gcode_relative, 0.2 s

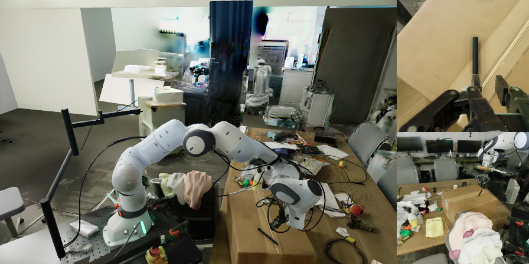R 542 -363 340, -2 41 -91, 100 6 1, 24. Camera -205 -900 1215, 48 78 -41, 85 -52 0

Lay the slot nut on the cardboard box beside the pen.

G91 G1 X0.0 Y0.5 Z-0.1 A0.0 B0.0 C0.0 S24.2
